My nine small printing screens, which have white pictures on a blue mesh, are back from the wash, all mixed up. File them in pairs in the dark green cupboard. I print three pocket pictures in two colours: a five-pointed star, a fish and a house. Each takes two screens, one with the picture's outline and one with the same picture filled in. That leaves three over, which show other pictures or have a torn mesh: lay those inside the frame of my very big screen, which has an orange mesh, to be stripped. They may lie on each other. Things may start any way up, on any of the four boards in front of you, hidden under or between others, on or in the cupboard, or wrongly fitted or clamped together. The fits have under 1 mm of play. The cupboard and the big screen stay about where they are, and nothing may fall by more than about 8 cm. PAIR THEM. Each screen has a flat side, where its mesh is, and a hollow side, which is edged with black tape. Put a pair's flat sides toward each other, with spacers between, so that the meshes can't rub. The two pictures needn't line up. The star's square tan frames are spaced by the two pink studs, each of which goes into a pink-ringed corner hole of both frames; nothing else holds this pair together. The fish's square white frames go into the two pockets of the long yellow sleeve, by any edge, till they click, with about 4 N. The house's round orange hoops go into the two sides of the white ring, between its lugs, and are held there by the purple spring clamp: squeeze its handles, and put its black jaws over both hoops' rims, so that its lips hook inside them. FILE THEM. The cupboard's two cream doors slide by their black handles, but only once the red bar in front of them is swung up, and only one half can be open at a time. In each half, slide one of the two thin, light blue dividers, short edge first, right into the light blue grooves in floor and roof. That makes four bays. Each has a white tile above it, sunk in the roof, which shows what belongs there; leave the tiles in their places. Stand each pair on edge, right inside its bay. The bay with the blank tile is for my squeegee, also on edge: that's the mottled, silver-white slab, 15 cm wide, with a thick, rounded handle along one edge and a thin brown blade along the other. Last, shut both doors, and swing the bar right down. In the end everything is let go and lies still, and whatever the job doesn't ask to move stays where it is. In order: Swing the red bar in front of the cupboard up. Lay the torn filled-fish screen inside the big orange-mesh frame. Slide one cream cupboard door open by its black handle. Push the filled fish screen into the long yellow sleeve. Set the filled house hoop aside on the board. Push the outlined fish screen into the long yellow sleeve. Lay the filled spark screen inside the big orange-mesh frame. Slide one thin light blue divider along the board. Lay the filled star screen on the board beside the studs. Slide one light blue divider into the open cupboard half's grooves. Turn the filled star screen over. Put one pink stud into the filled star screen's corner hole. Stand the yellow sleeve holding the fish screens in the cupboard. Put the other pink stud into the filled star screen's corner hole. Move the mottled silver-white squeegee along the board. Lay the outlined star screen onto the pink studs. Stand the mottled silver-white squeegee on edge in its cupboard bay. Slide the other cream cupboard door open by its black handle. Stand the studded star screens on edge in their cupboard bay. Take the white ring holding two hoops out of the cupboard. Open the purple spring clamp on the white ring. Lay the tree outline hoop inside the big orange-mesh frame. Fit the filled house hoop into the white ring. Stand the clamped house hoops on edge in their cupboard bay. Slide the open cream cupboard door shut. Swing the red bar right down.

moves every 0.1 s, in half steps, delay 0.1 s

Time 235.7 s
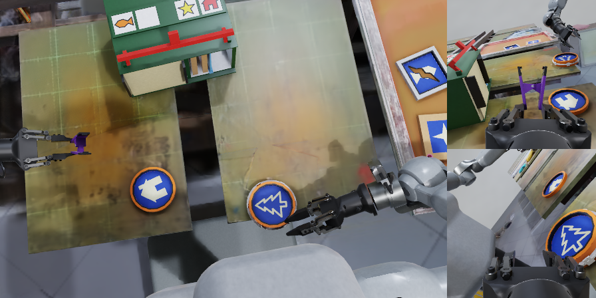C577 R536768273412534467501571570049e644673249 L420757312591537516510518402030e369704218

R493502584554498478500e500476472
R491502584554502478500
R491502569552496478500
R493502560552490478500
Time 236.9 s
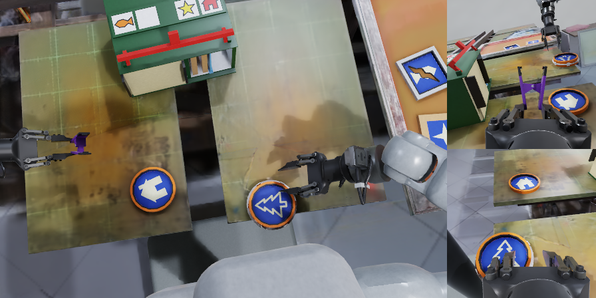C577 R533771297431572494494503600049e643669244 L420757312591537516510518402030e369704218

R496498497
hold
hold
hold
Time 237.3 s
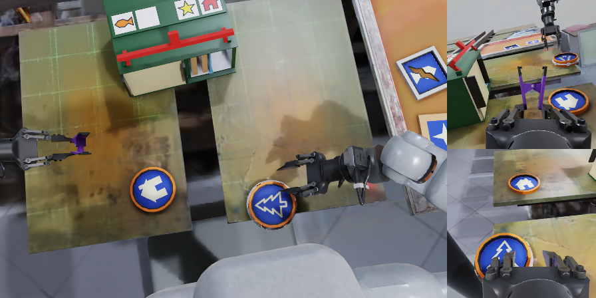C577 R533771297430571494494503600049e644670244 L420757312591537516510518402030e369704218

hold
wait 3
R492516501502498500474
R486530502500498500474
R484530500498500502482
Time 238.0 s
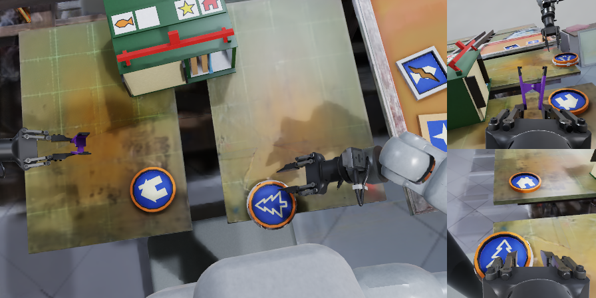C577 R532773296431572493492502600035e644671244 L420757312591537516510518402030e369704218

R486524502500502502495
R490524502
R492522499
R494514501
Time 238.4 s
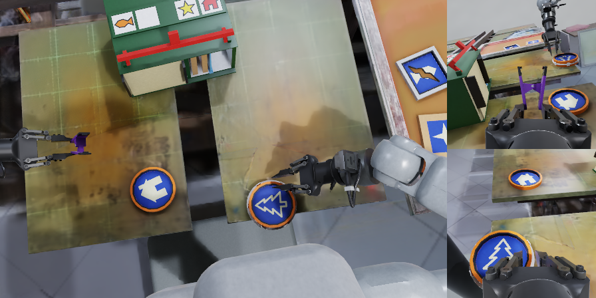C577 R530778296430571493493502600024e645678247 L420757312591537516510518402030e369704218

R496512501
R497512504
R498514502
R496514501
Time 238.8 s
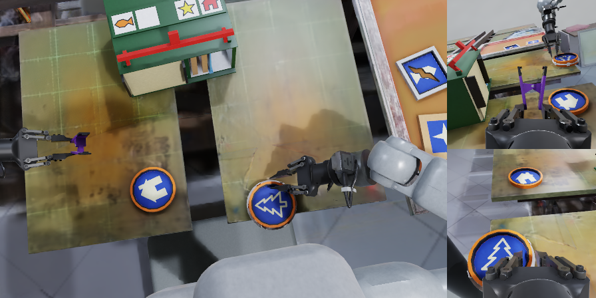C577 R529779296430571493493502600024e645680248 L420757312591537516510518402030e369704218

R496514501
R498512502
R500508502
R500504502
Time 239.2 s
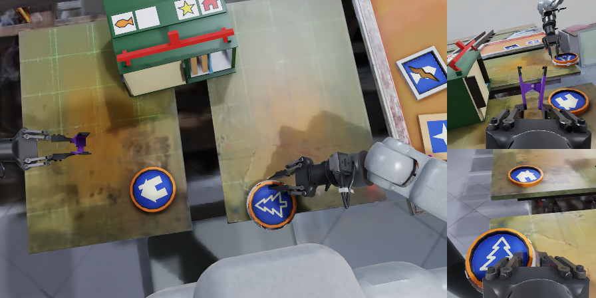C577 R528781296430571493493502600024e645682249 L420757312591537516510518402030e369704218

R502504502
R502504502
R502504502
hold
R500500502500500500476
R500500500500500500476
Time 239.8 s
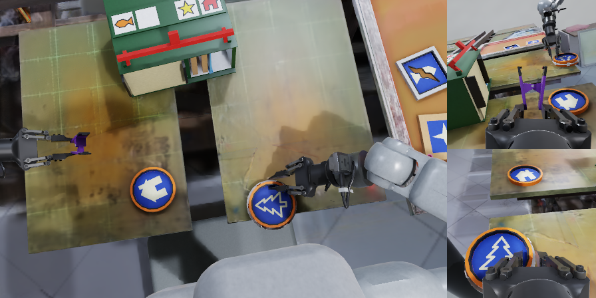C577 R528782297430571493493502600013e645683249 L420757312591537516510518402030e369704218

R500500500500500500487
R500500500500500500492
R500500500500500500492
R500500500500500500492
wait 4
R500494500
R500488500
R502480500
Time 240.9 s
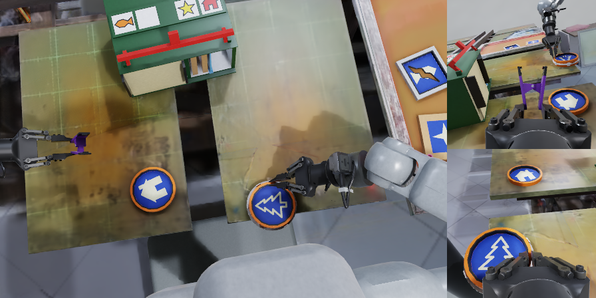C577 R528781297430571494493502600008e645682249 L420757312591537516510518402030e369704218

R504474499
R508460501
R510448502
R508464501
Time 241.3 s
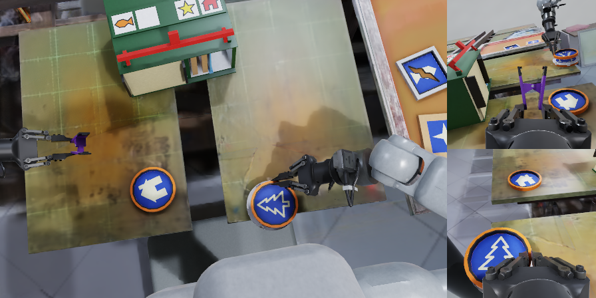C577 R529776296430571493493503600008e645678247 L420757312591537516510518402030e369704218

R504488501
R498496498
R498496498
R498496498
R498496498
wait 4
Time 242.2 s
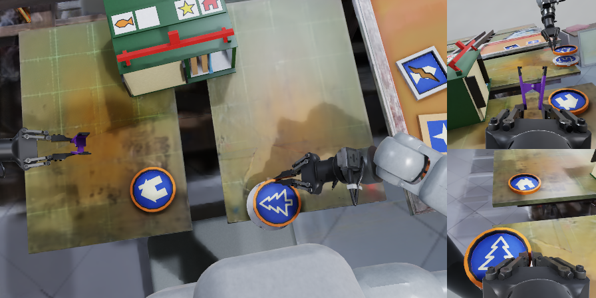C577 R530772297430571494493502600008e644673245 L420757312591537516510518402030e369704218

R514496512501504494492
R531494523502510490492
R558488543503518480492
R580484557504526472492
R593478577514534476492
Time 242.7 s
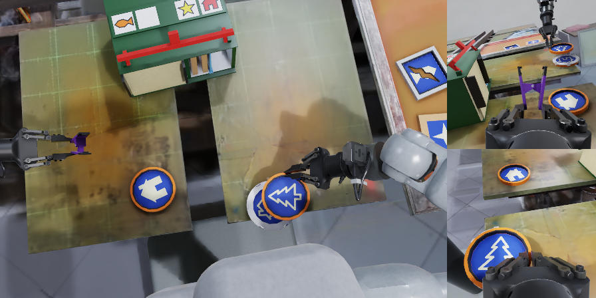C577 R540771304439579502506502600008e643666241 L420757312591537516510518402030e369704218

R604478587519540479492
R614482587520544487492e483450439
R612484588523546495492e489470442
R611488594524550504492
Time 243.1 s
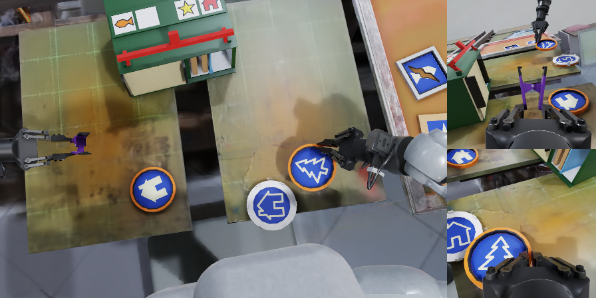C577 R560767322451581531535486593008e640656232 L420757312591537516510518402030e369704218

R611490594525550510492
R611498594522550514492
R609502594520550517492
R602506597517546521492
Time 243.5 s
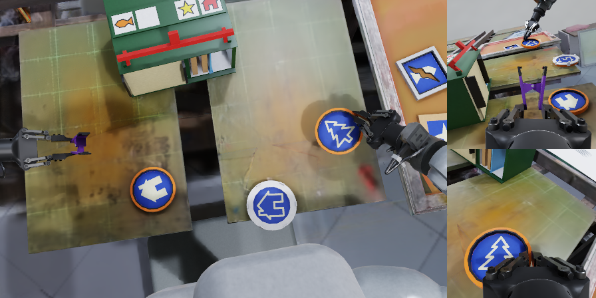C577 R581764342460569561567477571008e640657228 L420757312591537516510518402030e369704218

R596512596514544525492e524562516
R596514600512542524492e525570524
R590514601508540524492
R589516603503536523492
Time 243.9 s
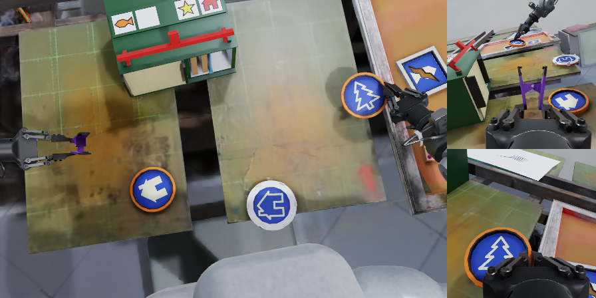C577 R601766362470557577589486544008e644668232 L420757312591537516510518402030e369704218

R587520605499534520492
R589520607496530516492
R586520609492528513492
R586520611488526510492
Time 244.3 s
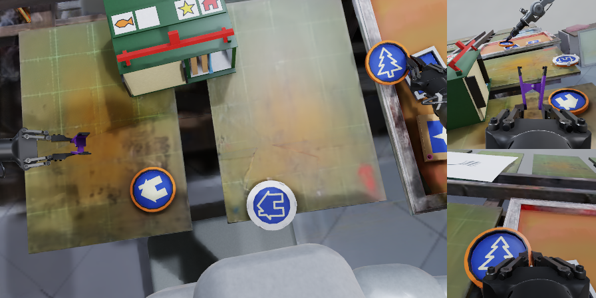C577 R620771382482558580597499523008e645682242 L420757312591537516510518402030e369704218

R582520612485522508492
R574518607481518503492
R567516602482514499492
R542516579488510500492
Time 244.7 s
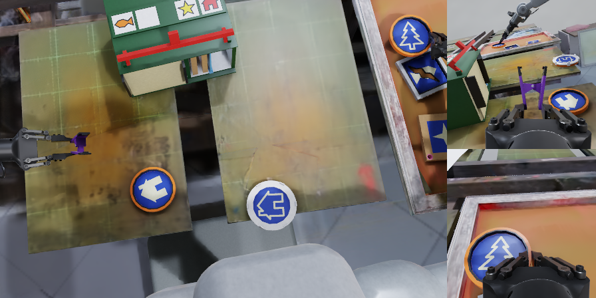C577 R637776401492569572599501510008e643696256 L420757312591537516510518402030e369704218

R524518556494508501492
R508530530
R502536514e490504523
R500542502e494498515
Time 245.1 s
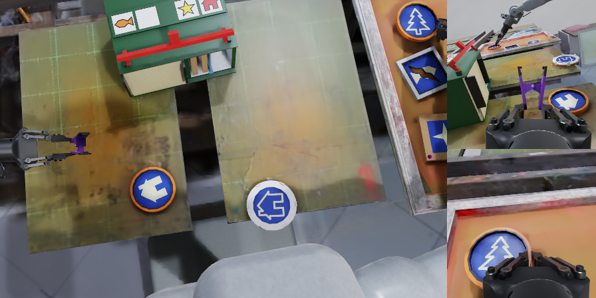C577 R640781408494571570600502507008e639704265 L420757312591537516510518402030e369704218

R502540498
R500522500
R498514498
R500506498
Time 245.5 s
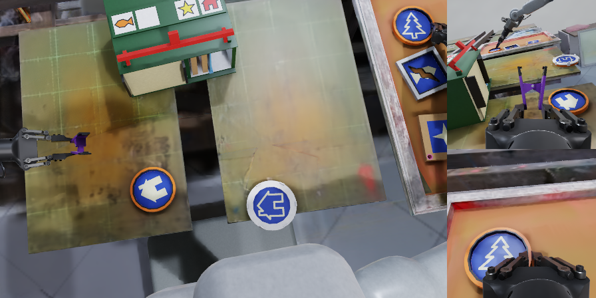C577 R640785408494571570600502507008e639704267 L420757312591537516510518402030e369704218

R500506498
R500506498
R502506500
R502504500
hold
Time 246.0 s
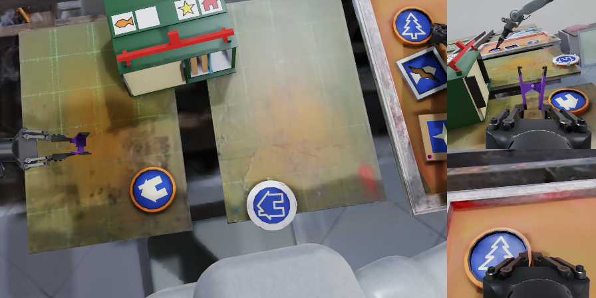C577 R641785408494571570600502507008e638704267 L420757312591537516510518402030e369704218

hold
R500500500498500500514
R500500500498500500513
R500496502500500500510
hold
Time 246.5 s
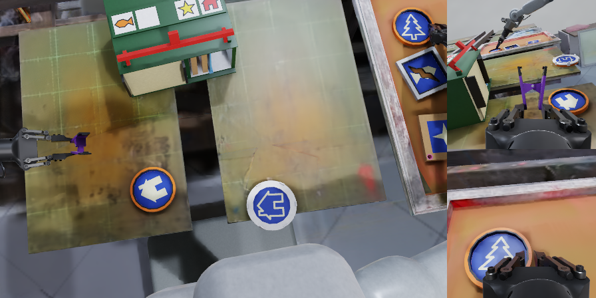C577 R641786408494572569600502507019e638704267 L420757312591537516510518402030e369704218

hold
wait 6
R499480494
R500458488
R494446487502496498500
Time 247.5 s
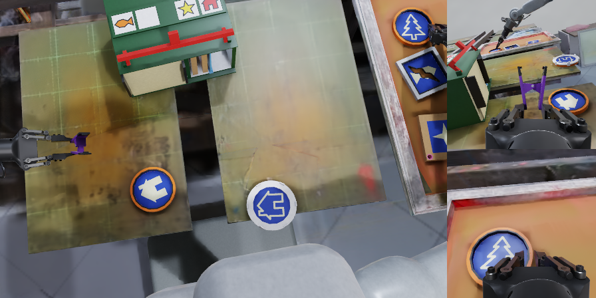C577 R640784407494572569600502507020e639703266 L420757312591537516510518402029e369704218

R488450486502490498500
R459458475500480498500
R438458466501472496500
R406468455500468498500
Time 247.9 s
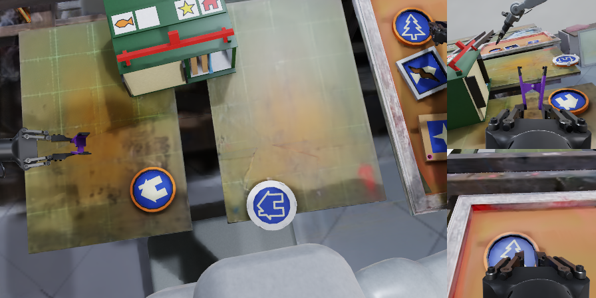C577 R634775403487572568598501518020e641699261 L420757312591537516510518402029e369704218

R391478449498468500500
R379490445498468502500
R379496443498472502500
R378504441499472504500
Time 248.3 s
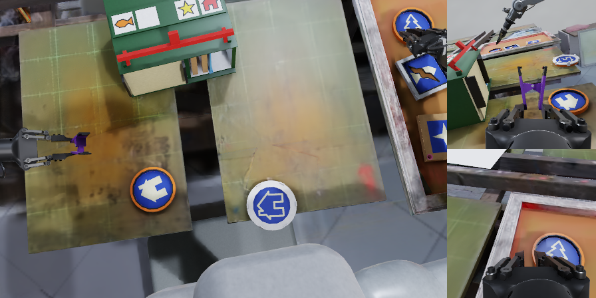C577 R608770392471572562591501541020e644695255 L420757312591537516510518402029e369704218

R376508440499472504500
R378512439497474504500
R376510440499474504500
R376512440499474506500
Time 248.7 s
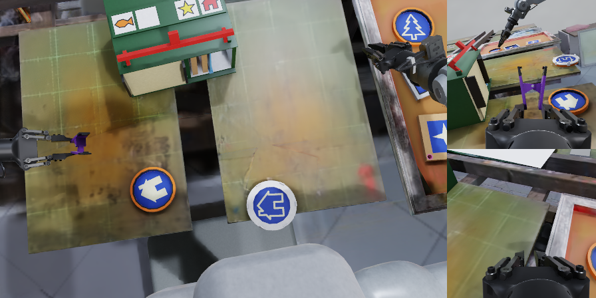C577 R583771381457571556582504558020e644694253 L420757312591537516510518402029e369704218

R376516438499472506500
R374516440499472504500
R370516437499472504500
R368514437499472506500
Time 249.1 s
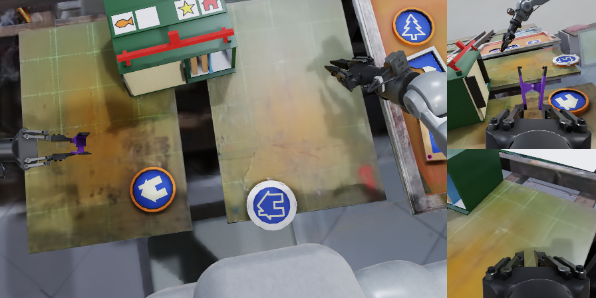C577 R562773371447570548571506570020e644695255 L420757312591537516510518402029e369704218

R370514435499472506500
R370512435501470504500
R371512433501468504500e483512544
R369512431501468504500e480512552
